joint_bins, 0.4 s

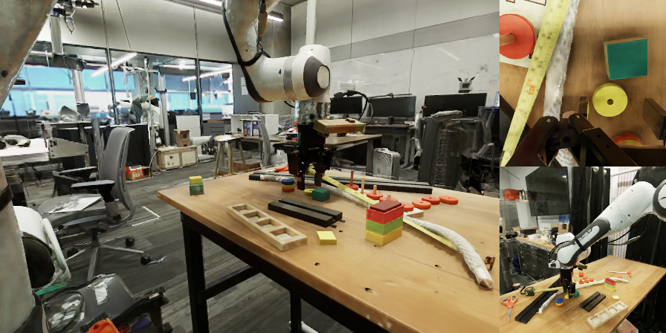R joints -2 31 14 -101 -8 129 -66, 646 123 26, -1 -1 -100, -99 15 1, 54. Camera 64 -313 227, 64 74 -20, 76 -65 -3

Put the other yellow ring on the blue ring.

128 129 128 128 128 128 128 166
